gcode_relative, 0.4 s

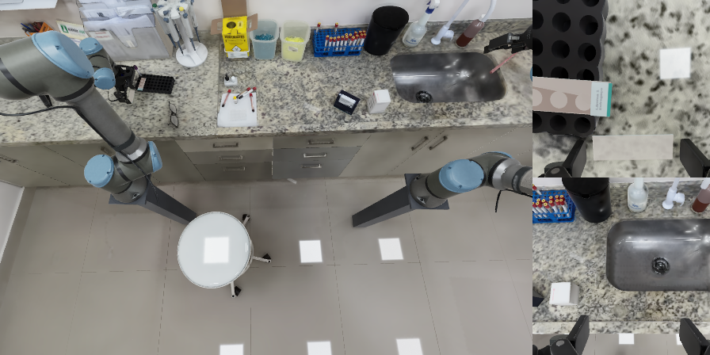R 363 -715 399, 47 2 -88, 2 -100 -1, 87. L 474 741 3, 0 0 -100, -100 -1 0, 88. Camera -309 27 1039, 32 2 -95, 2 -100 -1

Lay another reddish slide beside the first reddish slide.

T2 G91 G1 X0.6 Y0.3 Z-0.9 A0.1 B-0.2 C0.0 S73.2
